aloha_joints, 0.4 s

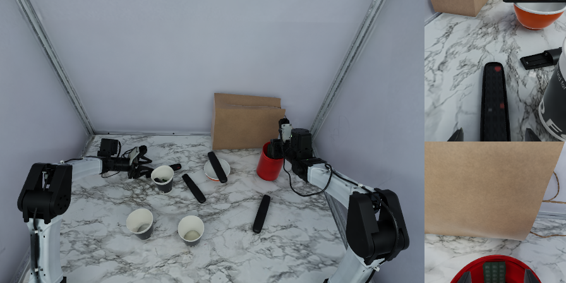R joints 10 105 72 5 1 0, 534 -314 195, 89 13 -45, 14 -99 0, 41. L joints -4 132 86 -7 56 45, 501 222 63, 28 -85 -45, -94 -33 2, 50. Camera -88 -29 853, 68 -2 -73, -1 -100 2
[-0.070, 2.298, 1.506, -0.124, 0.977, 0.780, 0.53, 0.169, 1.827, 1.261, 0.092, 0.019, 0.004, 0.44]

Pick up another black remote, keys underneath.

[-0.070, 2.298, 1.505, -0.124, 0.977, 0.780, 0.53, 0.452, 1.476, 0.909, 0.017, 0.510, 0.300, 0.59]
